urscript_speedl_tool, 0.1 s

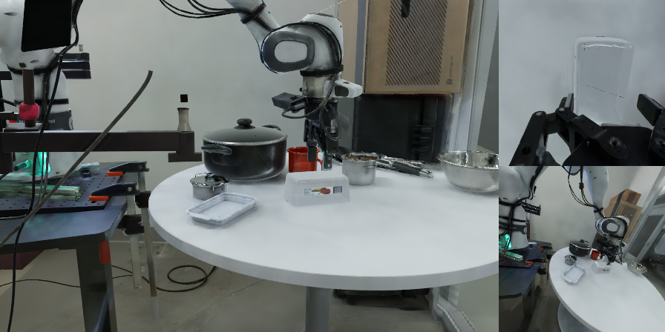R 165 264 1036, -1 100 0, -26 0 97, 82. Camera 346, 0 25 97, 100 0 0

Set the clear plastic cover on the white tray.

speedl(in_tool([0.010, -0.003, 0.024, -0.01, 0.00, 0.04]), a=5)
rq_move(0)
